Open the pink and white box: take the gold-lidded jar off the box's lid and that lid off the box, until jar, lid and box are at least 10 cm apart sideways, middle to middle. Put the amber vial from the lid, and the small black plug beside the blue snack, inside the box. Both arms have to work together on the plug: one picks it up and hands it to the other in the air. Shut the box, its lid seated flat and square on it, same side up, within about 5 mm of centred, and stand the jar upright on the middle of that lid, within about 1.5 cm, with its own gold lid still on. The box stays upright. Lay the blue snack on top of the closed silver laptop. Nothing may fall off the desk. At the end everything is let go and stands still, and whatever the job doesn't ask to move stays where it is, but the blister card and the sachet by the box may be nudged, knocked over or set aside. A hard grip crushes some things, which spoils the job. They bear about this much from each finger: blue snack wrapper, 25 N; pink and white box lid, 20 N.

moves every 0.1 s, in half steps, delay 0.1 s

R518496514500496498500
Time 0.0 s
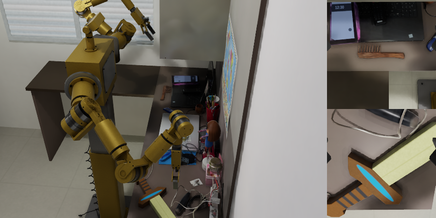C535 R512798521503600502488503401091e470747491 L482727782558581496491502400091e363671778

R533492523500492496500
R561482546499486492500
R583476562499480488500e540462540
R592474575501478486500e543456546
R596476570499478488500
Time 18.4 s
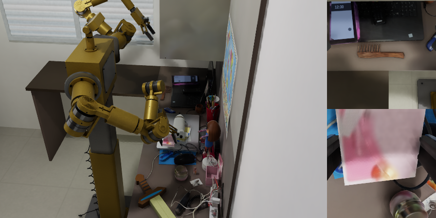C535 R504816612532595497594468490069e480752552 L482727782558581496491502400091e363671778

R442552603500492502500
R452564583502494502500
R470562541
R481550514
R494528501
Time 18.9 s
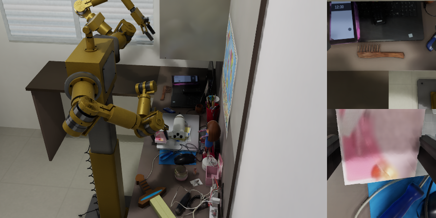C535 R494830632531595499595469494069e471756568 L482727782558581496491502400091e363671778

R498508498
hold
hold
R500500500500500498514
R500500500500500498512
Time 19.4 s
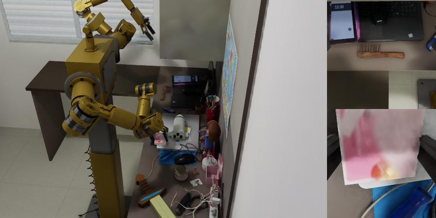C535 R494832632531595499595469493070e470758568 L482727782558581496491502400091e363671778

R498500500500500500509
hold
hold
hold
R494484501 L501522506498510498500
R488466501 L499542510498518496500
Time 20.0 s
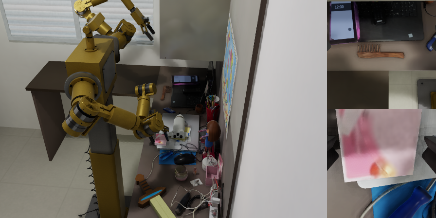C535 R493832631532595499595468493080e470757568 L482728783558581496489502401091e363673780

R488444501 L499574514493532493500e492584581
R490430501 L502598520493542491500e501622608
R498418496 L504610518489546489493
R503412492 L506612515489550489493
R507430493 L512614503487546487490
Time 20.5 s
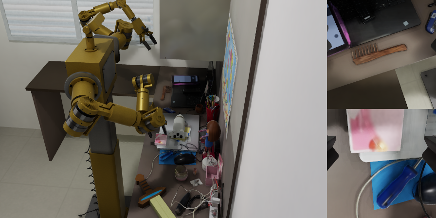C535 R490816630531595498595469493080e473752571 L481751789557578473456501410088e364699801

R508448495 L515614488486542485495e546664555
R506474497 L520610464484534484493e541658526
R504492502e512480497 L526602445484528484495
Re510482497 L527592427484520486492
R504496498 L527584415484512486495
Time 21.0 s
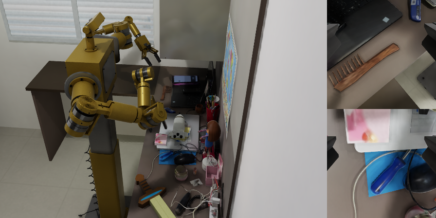C535 R491807629531595499595469493080e476746572 L485780782552567447429500429076e374736810

L528576405484508486493
L530568398483504488495e512610422
L528564399485502488493e515606410
L532562398484502486495
L532564398482502486493
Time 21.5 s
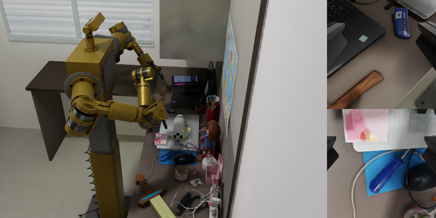C535 R491807629532595499595468493080e476745571 L491801758555554437425500434066e377762794

Re508486497 L529566396483500488500
Re508484497 L528562401483500490494
R506498499 L526558405485502490500
L521546427487500491500e523534429
L516532446489500495500e517522448
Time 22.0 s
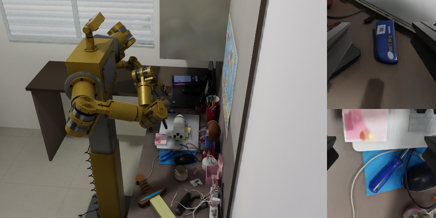C535 R491807629532595499595468494080e477743571 L498817734559540429423501436058e381776772

L509516473
L503502492
hold
hold
hold
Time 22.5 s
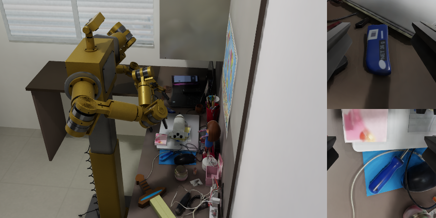C535 R491807629532595499595468493080e477743571 L499820729559536428423500436058e384779766

L511510491504498502494
L520520480507498505494
L533530466509498509488
L544538459513498509491
L538534464511500505492e524518501
L529532473506500503500e517512510
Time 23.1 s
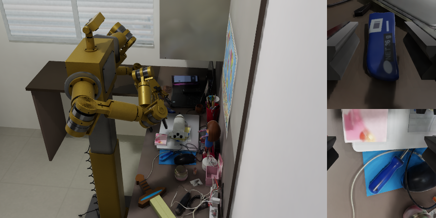C535 R491807629532595499595468493080e477743571 L506829723558546433425500434044e388782763

L514534482
L507528487
L503516494
L502504498e499500510
Le497498510
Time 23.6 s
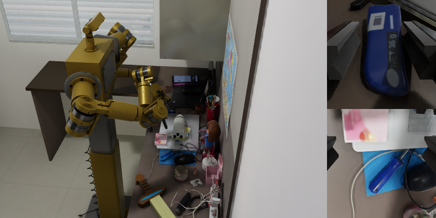C535 R491807629532595499595468493080e477743571 L510835720558548434425500434043e390784764

hold
hold
L500500500500500500495
L500500500500500500495
L500500500500500500491
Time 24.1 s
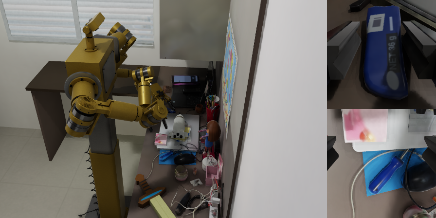C535 R491807629532595499595468493080e477743571 L510835719558548434425500434040e390784764

L500500500500500500491
L500500500500500500491
L500500500500500500491
L500500500500500500495
L500500500500500500495
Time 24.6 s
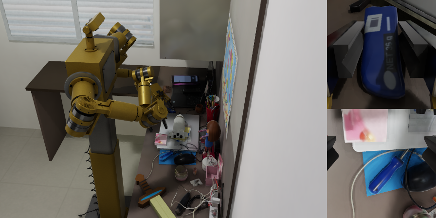C535 R491807629532595499595468493080e477743571 L510834719558548434425500434033e390784764

L500500500500500500495
L500500500500500500505
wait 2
L498480500
L498460500
L495452474500516498500
L495450448500532498500e556518575
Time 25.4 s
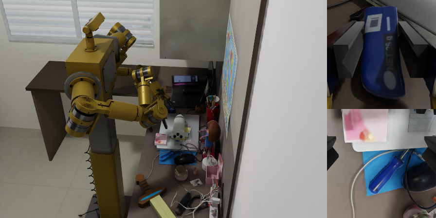C535 R491807629532595499595468493080e477743571 L509830718556548433423499436033e392784767

L497466430502544498500e598530586
L495484418502552498500
L501490415502554498500
L503490417502554498500
L505498429500544498500
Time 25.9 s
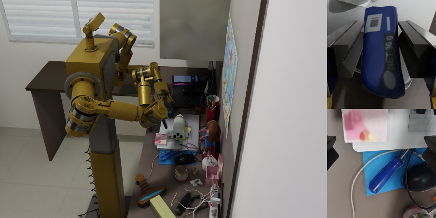C535 R491807629532595499595468493080e477743571 L506824699523548416404499473033e416790782

L506506441500534498500
L502518464500518498500
L506526481500506498500
L499520492
L500504496
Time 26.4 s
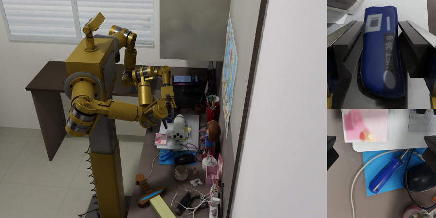C535 R491807629532595499595468493080e477743571 L507828688506548413400501493033e435792784

hold
hold
L498500500500500500515
L498500500500500500515
L500500500500500500512
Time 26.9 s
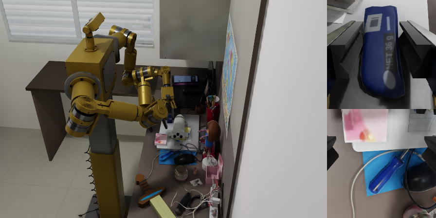C535 R491807629532595499595468493080e477743571 L507829688506548413400500493040e436792783

hold
hold
hold
L499478510
L498458518
L513454547
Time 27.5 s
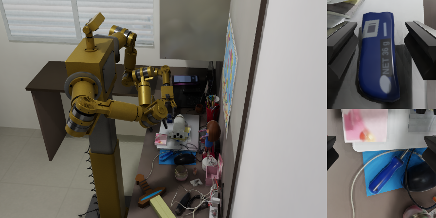C535 R491807629532595499595468493080e477743571 L506826688506548412400500494046e436792785

L528456572498498498500
L546482596498496498500
L557508607498496500500
L565524600498494502500
L566530592496494500500
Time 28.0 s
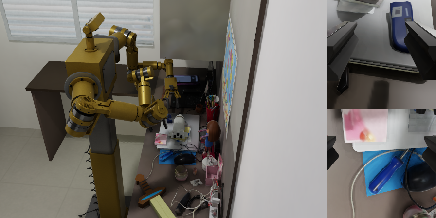C535 R491807629532595499595468493080e477743571 L515821709507546411400500492046e441787794

L552534559496496500507
L542536532498496502507
L521520510498498500505
L508504503
hold
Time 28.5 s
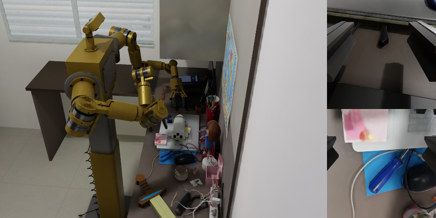C535 R491807629532595499595468493080e477743571 L525828720510543410401500489052e449784797

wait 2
L500502498
L500504496500504500500
L497508490500508500487
L499510488500510500487
L499512486500512500479
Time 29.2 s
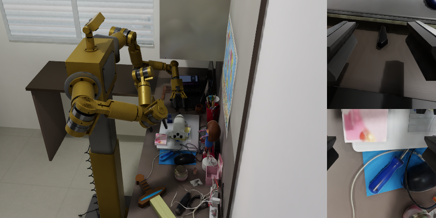C535 R491807629532595499595468493080e477743571 L525829719507543410400500492044e452784797

L501514486502514500488
L503516488502508500491
L503516490500504500500
L499510494
hold
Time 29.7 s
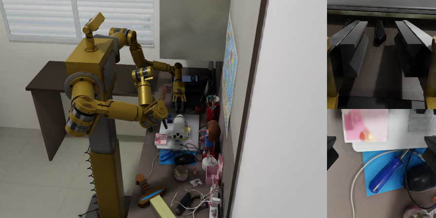C535 R491807629532595499595468493080e477743571 L525833716500544410400500500027e458782795

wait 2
L500502498
L500504498
L500504496
L500504496
L500502498
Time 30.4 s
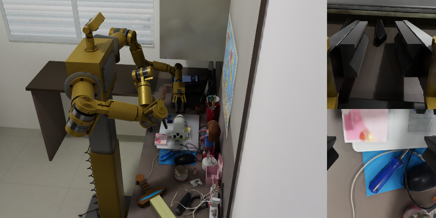C535 R491807629532595499595468493080e477743571 L525834715500544410400500500027e459783795

L500504498
L498504496
L498504496
L500502498
L500502498
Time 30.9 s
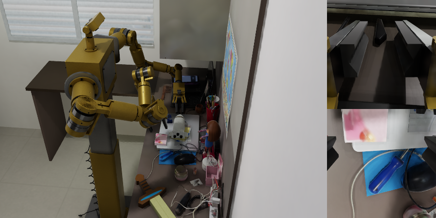C535 R491807629532595499595468493080e477743571 L525834715500544410400500500027e459783795

L500504496
L500504496
L500500500
L500500500
L500500500
L500498500
hold
L500498498
L500498498500500500480
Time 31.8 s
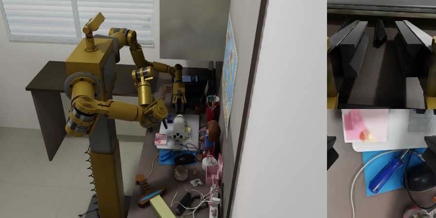C535 R491807629532595499595468493080e477743571 L525834714500544410400500500027e459783794

L498498500500500500480
L500498500500500500489
hold
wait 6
R498500502505504506500 L500490502
R500498504511510511500 L498480504
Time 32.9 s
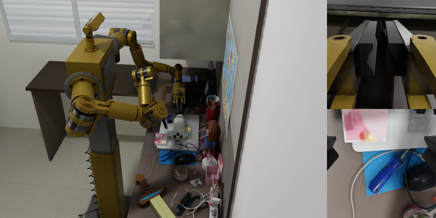C535 R491807629531595500595469492080e478744569 L525833714499544410400500501008e459783794

R502496504520522518495 L496464502490500499500
R503496506527530523495 L492454501482502500500
R503496506531534527495 L485452488478502502500
R501496506533538529493 L479450476476502501500
R502496504535538530493 L471460457480502500500
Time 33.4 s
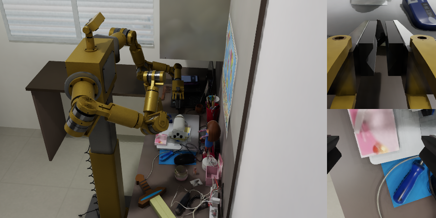C535 R491805632514598516594492466074e479749561 L522823713498532405400500502008e457784794

R503496506535536530493 L466472443484502502500
R504498504533538531493 L461476436486504501500
R502498504533536531493 L461478434488504501500
R503500506533536531493 L459478434488504499500
R503500508533538531493 L459478434488504499500
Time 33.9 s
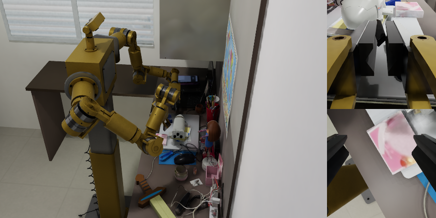C535 R492802635498589546575532441062e475762546 L513815698495519402400500505008e451789786

R501502514533536531493 L461478434488502501500
R502506516533536531493 L461478434488502501500
R500510522533536531493 L461478434488504501500
R499512526533536531493 L465480431490504501500
R499512530534536533493 L469482431492504501500
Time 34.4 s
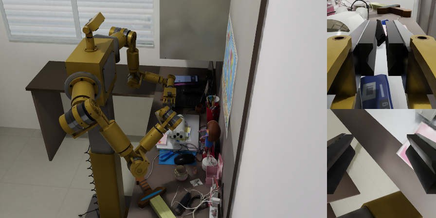C535 R494801641496568573540568438050e460779536 L504810681493509401400501508008e444793776

R499514532534536533493e406558486 L469482431492504501500
R499516530531534531493e403550492 L474486440494502501500
R497516528529532529493 L478490448
R494510523522524522493 L486492461496502500500
R492510517516516516495 L489494471
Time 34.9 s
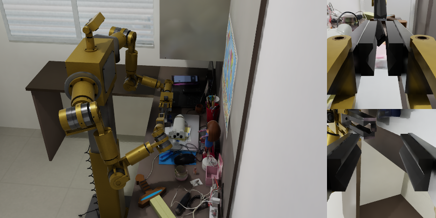C535 R495803649507545589503589455038e438791535 L497807666490504401400500510008e440795767

R497504508509508507500 L494498485
R496504502 L498498496
hold
hold
hold
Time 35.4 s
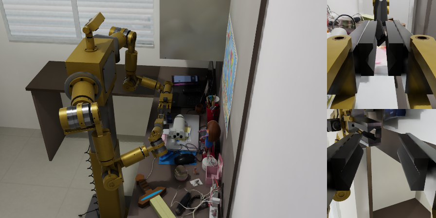C535 R495803651510540591496592460035e431794537 L496807664490503401401500510008e440796765

R499504514
R501508526
R502510534
R504512538
R504510534
R501508528
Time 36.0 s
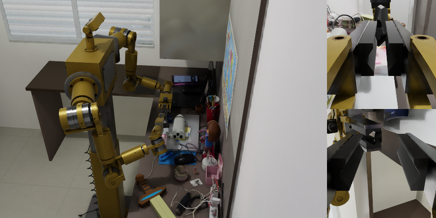C535 R495807658510540591496592460035e431793541 L496807664490503401401500510008e440796765

R500504516
R501500506
hold
hold
R500498500500500500464
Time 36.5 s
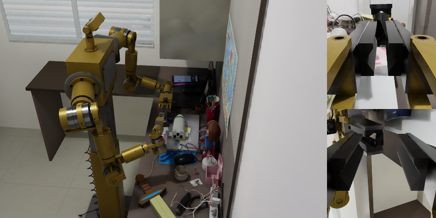C535 R496807660510540591496592460035e431793544 L496807664490503401401500510008e440796765

R500498500500500500464
R500500500500500500477
hold
hold
hold
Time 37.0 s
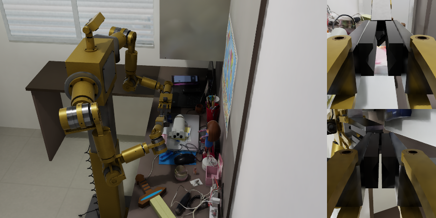C535 R496807660510540591496592460002e431793544 L496807664490503401401500510008e440796765

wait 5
L500500500500500500522
L500500500500500500522
L500500500500500500516
hold
hold
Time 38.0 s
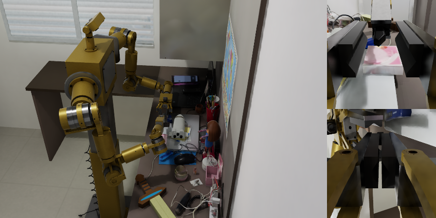C535 R496807660510540591496592460002e431793542 L496807664490503401401500510028e440796766

hold
R498490478 L503498526
R495480454 L505498552
R512476418490500499498 L505502586
R525476395480500498498 L500504611
R552476382469502493498 L497506623
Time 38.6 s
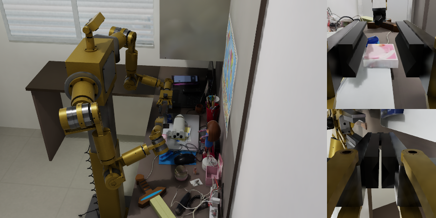C535 R496803646509546588495589454002e438790535 L496805679489502401401500511028e440794773

R564480379461504492498 L495508625
R571476376459504492498 L497508601
R572474378459502492499 L498506573
R574472380461502492499 L498504536
R572472380461504492499 L499504512
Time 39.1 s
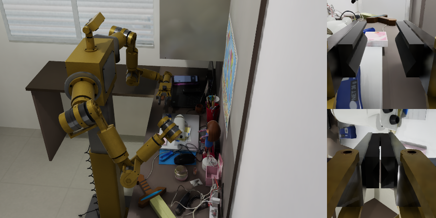C535 R509799618512571569496570428001e460778524 L495806700489503401401500511029e440791786

R576478381459504492499
R580484385459504494499
R589494394461504494499
R594502402461504494499
R597514411461506496499
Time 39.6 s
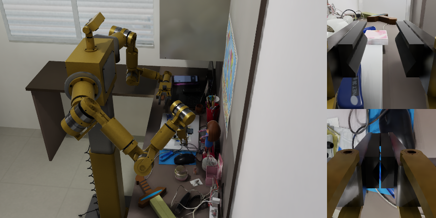C535 R529798588517591538496539408001e477758520 L495806701490503401401500510029e440791786

R602520421463508496499
R601526431465506496499
R598528435465506496499
R574520454474504499499
R553512470482502500499
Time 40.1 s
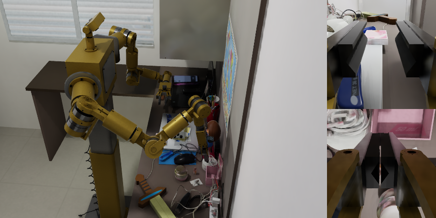C535 R557806565522598502491504401001e486743526 L495806701490503401401500510029e440791786

R527504487492502499499
R506500499
hold
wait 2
R502518500
R504538500
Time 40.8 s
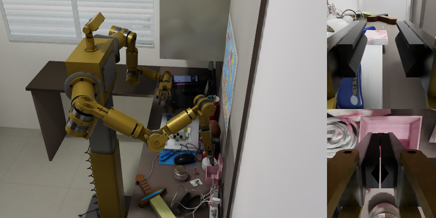C535 R561807564523597499490501401001e487740530 L495806701490503401401500510029e440791786

R502554500
R498564500
R496566500
R496564498
R496556498
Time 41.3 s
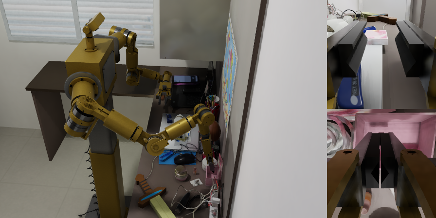C535 R562821564523597499490501401001e485746530 L495806701490503401401500510029e440791786

R496550500
R498530500
R498510500
hold
hold
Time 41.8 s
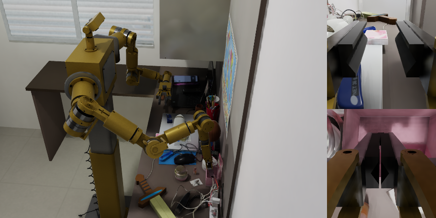C535 R561828564523597499490501401001e483749531 L495806701490503401401500510029e440791786

R500500500500500498515
R500500500500500498515
R498500498500500500512
hold
hold
hold
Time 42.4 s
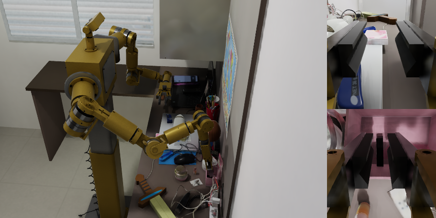C535 R561828564523597499490501401014e483749530 L495806701490503401401500510029e440791786

hold
R498482500
R498466500
R498440502
R494422503
R461436516500500502509
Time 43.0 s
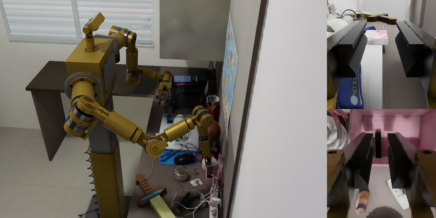C535 R559820564522597498490501401014e484748530 L495806701490503401401500510029e440791786

R427458528500500504509
R415490531500498504512
R416512527500500504508
R434520521498500504508
R453518515
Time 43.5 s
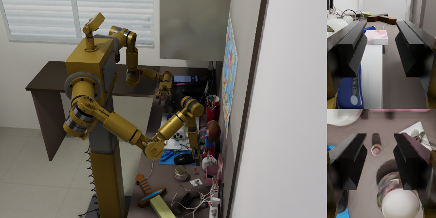C535 R542814570519598499489501401028e483750528 L495806701490503401401500510029e440791786

R477510508
R492504503
hold
hold
R502516502502500502500
R506530503
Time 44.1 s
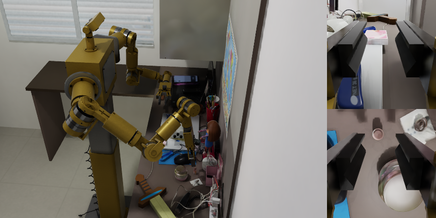C535 R538817572519598499489501401031e481754528 L495806701490503401401500510029e440791786

R506542501
R506550501
R504546500
R502538500
R500520500
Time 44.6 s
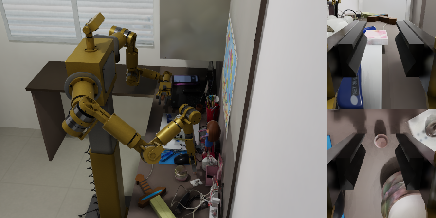C535 R540826572518598499489501401031e479757528 L495806701490503401401500510029e440791786

R498506500
hold
hold
R500500500500498500469
R500500500500498500469
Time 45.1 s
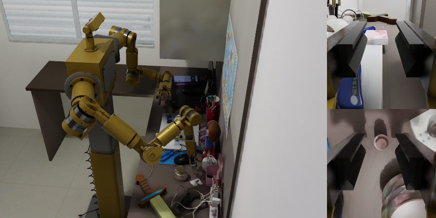C535 R540828572518598499490501401019e479758529 L495806701490503401401500510029e440791786

R500500500500500500480
R500500500500500500492
R500500500500500500493
R500500500500500500493
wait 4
R502476498
R506452497
R527418485
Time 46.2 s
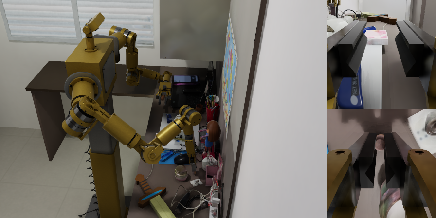C535 R539826572517599499490501401008e479756528 L495806701490503401401500510029e440791786

R539396474
R569414451
R592442434501502494493
R578468442499504494493
R558486458499502494493
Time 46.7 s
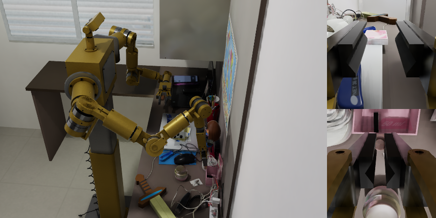C535 R554808561519598499490501400008e486743527 L495806701490503401401500510029e440791786

R530494483
R507498493
hold
hold
R502516500
R504534500500500502493
